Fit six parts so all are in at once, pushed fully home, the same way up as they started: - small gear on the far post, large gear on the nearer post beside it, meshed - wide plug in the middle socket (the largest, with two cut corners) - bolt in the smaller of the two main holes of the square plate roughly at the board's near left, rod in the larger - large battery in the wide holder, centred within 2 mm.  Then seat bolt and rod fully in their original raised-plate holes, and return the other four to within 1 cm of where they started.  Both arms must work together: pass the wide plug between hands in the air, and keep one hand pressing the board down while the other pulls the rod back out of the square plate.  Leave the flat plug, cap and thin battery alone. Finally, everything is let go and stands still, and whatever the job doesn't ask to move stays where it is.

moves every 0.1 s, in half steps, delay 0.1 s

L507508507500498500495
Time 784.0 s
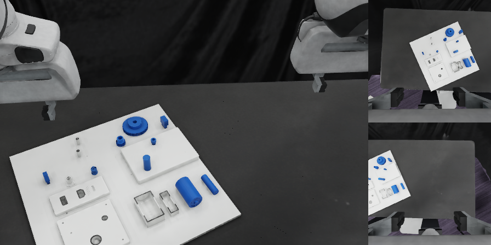C544 R566598373498600503600502508078e576516256 L440602358500600500600500509079e452516244

L513518514500498500495
L526536530500496500490
L533544539500494500490
L544558551500490500490
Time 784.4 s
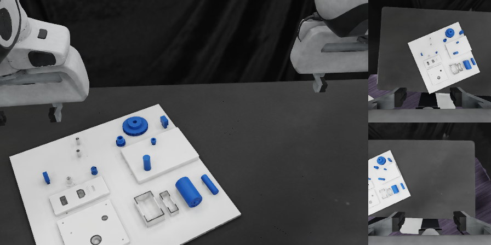C544 R566598373498600503600502508078e576516256 L444606362500600501599500512062e452514249

L549564558500488500490
L557576567500486500490
L560580570500484500490
L560580572500482500490
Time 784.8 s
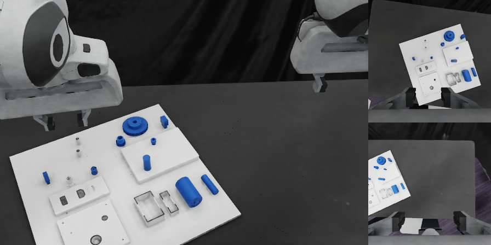C544 R566598373498600503600502508078e576516256 L455623375500600500597500522046e452510273

L560578570500482500490
L558578571500482500496
L560578570498482500493
L558580573498482500495
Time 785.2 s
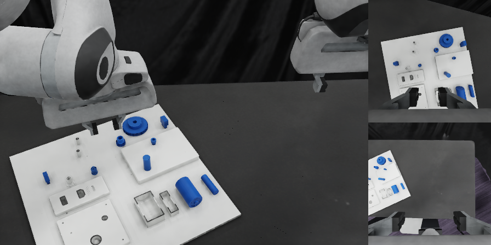C544 R566598373498600503600502508078e576516256 L468639389500600500593500536016e452513300

L560580572500484500508
L555574567500486500500
L550570562500486502500
L540558554500490502500
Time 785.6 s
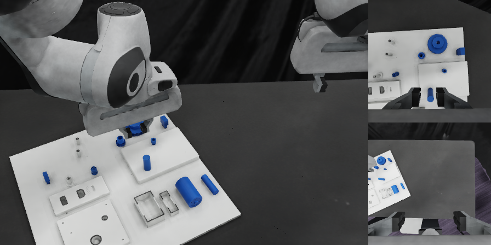C544 R566598373498600503600502508078e576516256 L479655402501600499589500546025e454523321

L535554545500494502500
L519540525
L509532517
L503514506
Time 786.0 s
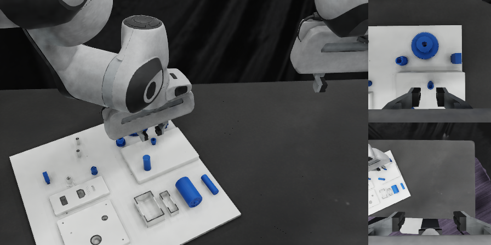C544 R566598373498600503600502508078e576516256 L484664408500600499588500548025e457530331

L503504504
hold
hold
hold
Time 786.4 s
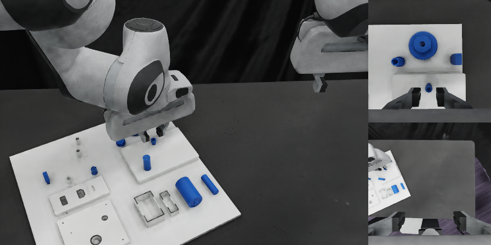C544 R566598373498600503600502508078e576516256 L484665408500600499588500548025e457532332

hold
L500506502
L501512504
L501520504
L501524504
L500520502
L500514502
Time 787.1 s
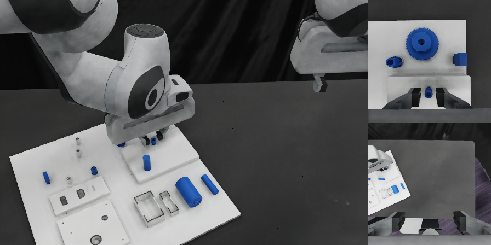C544 R566598373498600503600502508078e576516256 L484668409500600499588501548025e458533334

L500506502502498500495
L500502502502498500495
L500502502500500500490
L500502500500500500491
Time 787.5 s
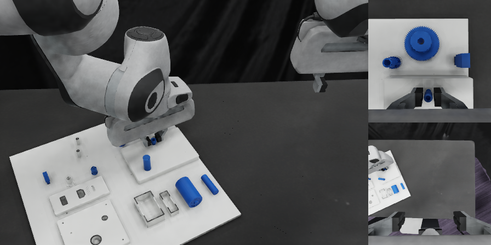C544 R566598373498600503600502508078e576516256 L484669409500600500587500549016e458534335

L500502500500500500492
L500502500500500498494
L500502500500500498495
L500500500500500498495
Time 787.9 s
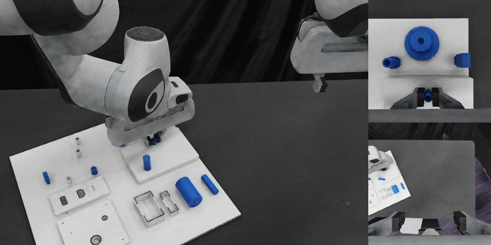C544 R566598373498600503600502508078e576516256 L484669409500600500587500549012e458534335

L500500500500500500505
hold
hold
hold
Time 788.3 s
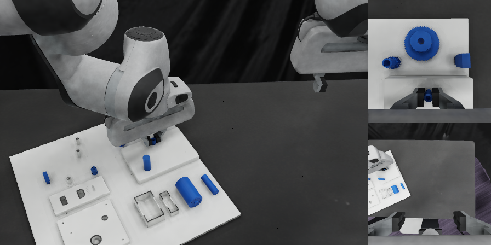C544 R566598373498600503600502508078e576516256 L484669409500600500587500549012e458534334

L500496498
L499490494
L499486494
L499480496
L499482496
L499482496
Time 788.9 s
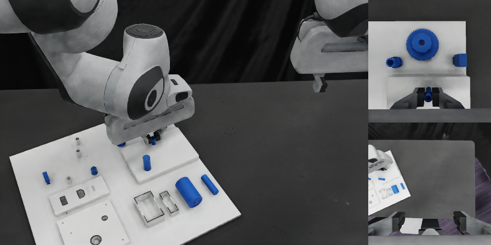C544 R566598373498600503600502508078e576516256 L484667409500600500587500549012e458532333

L499470494
L499456494
L490442477495500497500
L483438460493500497500
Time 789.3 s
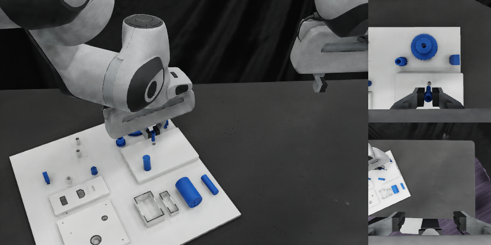C544 R566598373498600503600502508078e576516256 L484661408500600499587500549012e457529329

L466460427491500496500
L460478404491500496500
L455498388490500492500
L452496393490500492500
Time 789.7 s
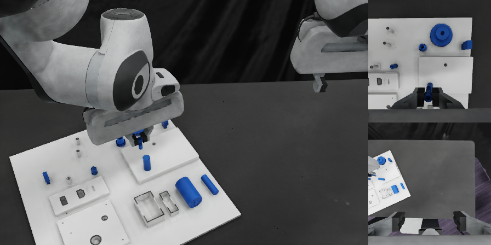C544 R566598373498600503600502508078e576516256 L477655392503600493587501549012e454520318

L452494393491500494500
L454494393491500494500
L459504400493500493500
L461516410493500495500
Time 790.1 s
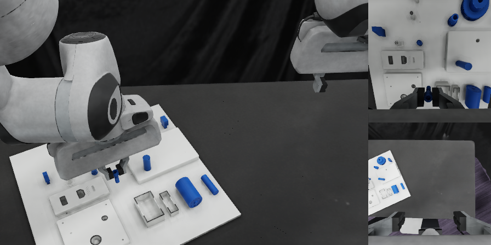C544 R566598373498600503600502508078e576516256 L466655368509598484587500549012e451515306

L475538443495500497500
L488552470495500497500
L497548494
L498538500
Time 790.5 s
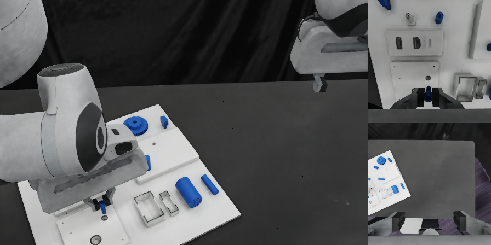C544 R566598373498600503600502508078e576516256 L463664359511598481587500549012e450515307

L498512502
hold
hold
hold
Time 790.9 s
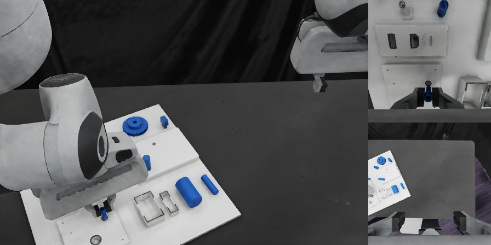C544 R566598373498600503600502508078e576516256 L463666359511598481587500549012e450517312

hold
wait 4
L498504502
L496508503502500502500
L497510505
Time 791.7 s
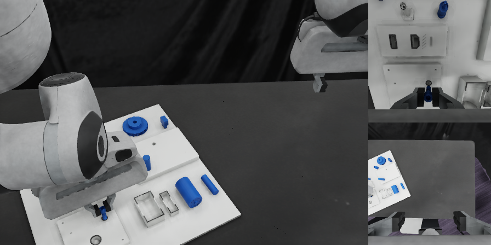C544 R566598373498600503600502508078e576516256 L462666359510598481587500549012e450517312

L499512504
L499508504502500502500
L499504506507500503500
L500504502516500509500
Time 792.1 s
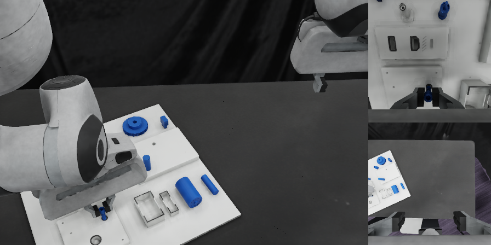C544 R566598373498600503600502508078e576516256 L462667360509598484587500549012e450518313

L502504498523500512500
L502506498525500512500
L500506498518500511500
L500506498509500506500
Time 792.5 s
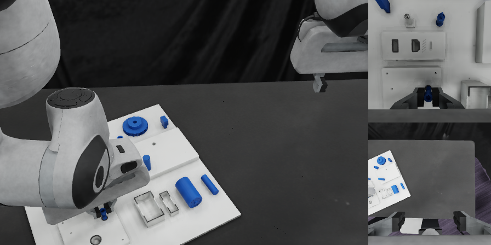C544 R566598373498600503600502508078e576516256 L462668360501600499587500549012e453518313

hold
hold
hold
hold
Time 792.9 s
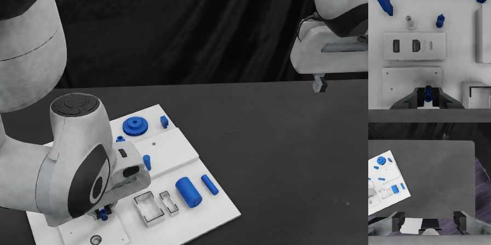C544 R566598373498600503600502508078e576516256 L462668360500600500587500549012e455518313

L500504500
L498506500
L500506500
L500504500
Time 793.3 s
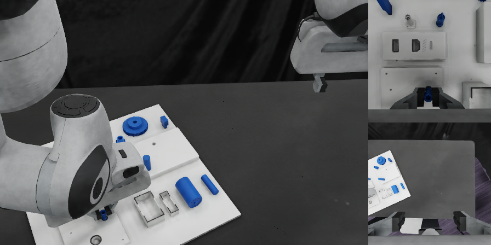C544 R566598373498600503600502508078e576516256 L462669360500600500587500549012e455519314

L500504500
hold
L500502500500500500514
L500500500500500500509
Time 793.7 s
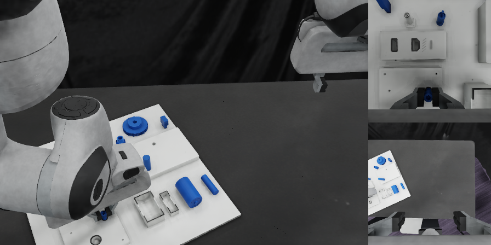C544 R566598373498600503600502508078e576516256 L462670360500600500587500549014e455519315

L500500500500500500506
hold
hold
hold
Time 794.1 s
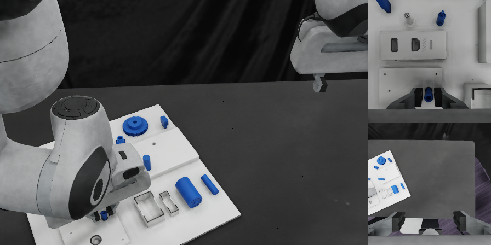C544 R566598373498600503600502508078e576516256 L462670360500600500587500549018e455519315

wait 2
L500488500
L500476500
L515464505500500500525
L532460510500500500525
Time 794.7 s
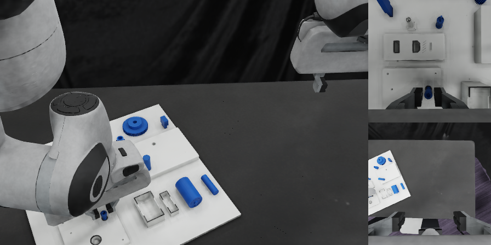C544 R566598373498600503600502508078e576516256 L463666360500600500587500549030e456517312

L567474520500500500514
L586486527
L602496534498498500500
L604496538
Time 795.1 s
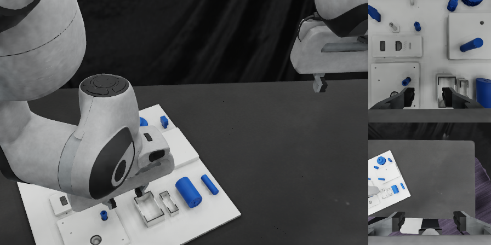C544 R566598373498600503600502508078e576516256 L479662365500600500587500549045e459516308

L600494537
L593494532
L574500525500498500500
L562504525
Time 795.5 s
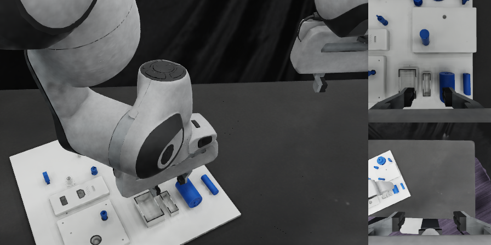C544 R566598373498600503600502508078e576516256 L499661372501600500587500549045e466519312

L539510515
L524514510
L509510504
L503504504
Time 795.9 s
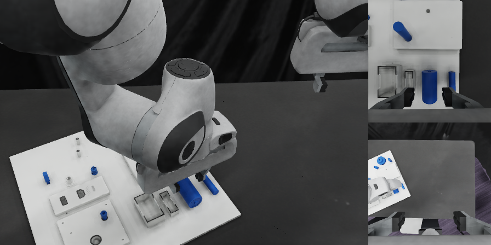C544 R566598373498600503600502508078e576516256 L504663374501600500587500550045e469521315

hold
hold
hold
L500504500
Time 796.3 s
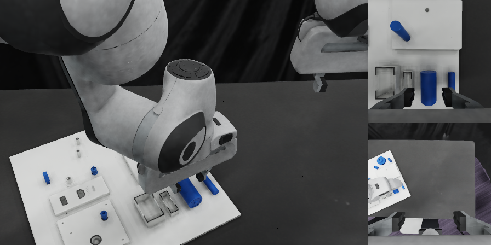C544 R566598373498600503600502508078e576516256 L504663374501600500587500550045e469522315

L500510500
L502518500
L502520502
L502518502
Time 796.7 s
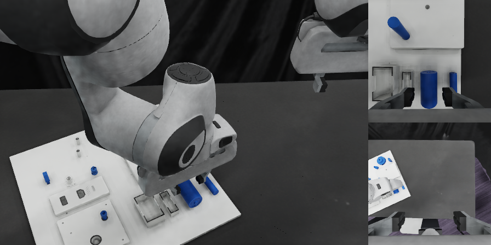C544 R566598373498600503600502508078e576516256 L505666374500600500587500550045e470523317

L500516502
L500516502
L500514502
L500508502500500502495
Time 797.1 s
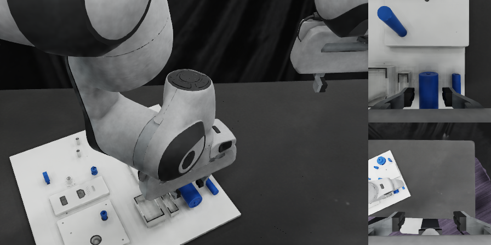C544 R566598373498600503600502508078e576516256 L504668374500600500587500550045e471524319

L500502502500500502495
L502500502500500500490
L500502500500500500490
L500502500500500500490
